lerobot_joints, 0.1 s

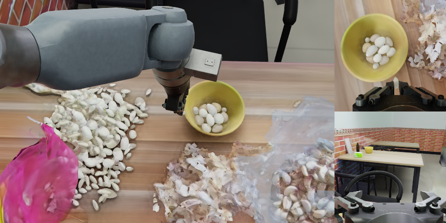R joints -95 62 71 135 39 -33 -25, 423 -323 310, 93 28 -24, 29 -96 2, 103. L joints -47 -69 102 -79 -52 30 45, 550 78 105, 7 -10 -99, -99 13 -8, 10. Camera 105 50 945, 46 6 -88, 13 -99 0
{"right_j1.pos": -94.8, "right_j2.pos": 61.9, "right_j3.pos": 71.4, "right_j4.pos": 134.8, "right_j5.pos": 39.2, "right_j6.pos": -33.3, "right_j7.pos": -24.9, "right_grip.pos": 100, "left_j1.pos": -47.1, "left_j2.pos": -69.3, "left_j3.pos": 101.8, "left_j4.pos": -79.2, "left_j5.pos": -51.8, "left_j6.pos": 29.6, "left_j7.pos": 45.5, "left_grip.pos": 10}

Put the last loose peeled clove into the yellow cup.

{"right_j1.pos": -94.8, "right_j2.pos": 61.9, "right_j3.pos": 71.4, "right_j4.pos": 134.8, "right_j5.pos": 39.2, "right_j6.pos": -33.3, "right_j7.pos": -24.9, "right_grip.pos": 100, "left_j1.pos": -47.3, "left_j2.pos": -77.1, "left_j3.pos": 102.9, "left_j4.pos": -75.0, "left_j5.pos": -47.7, "left_j6.pos": 22.4, "left_j7.pos": 47.6, "left_grip.pos": 0}
